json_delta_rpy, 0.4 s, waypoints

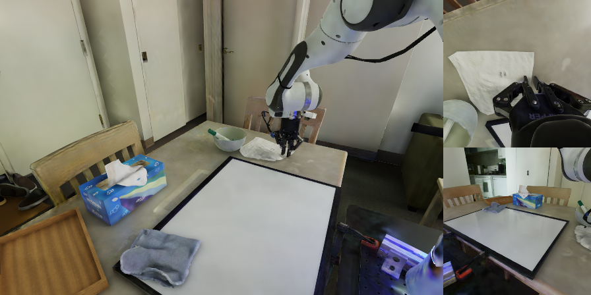R 450 -448 19, -1 -1 -100, -96 27 1, 23. Camera 248 444 508, 45 -76 -47, -86 -51 0

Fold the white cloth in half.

{"arm": {"position": {"x": 1.6, "y": 1.7, "z": 0.5}, "rotation": {"roll": 0.1, "pitch": -0.4, "yaw": -0.7}, "grip": 0.00}}
